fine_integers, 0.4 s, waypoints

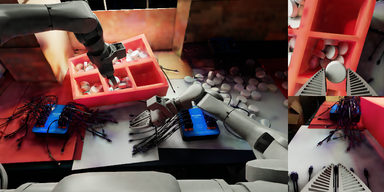R 444 25 29, -4 81 -58, 100 5 0, 8. L 603 111 173, 27 -8 -96, -87 -44 -21, 48. Camera -34 -32 801, 65 0 -76, -2 -100 -2
44385,2536,2916,-16052,-16853,-8258,804,60314,11060,17263,-25691,16135,-4164,4761

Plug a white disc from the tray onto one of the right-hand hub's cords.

42591,2056,3266,-15385,-17263,-7872,0,55588,10493,17777,-25192,17449,-3790,3684
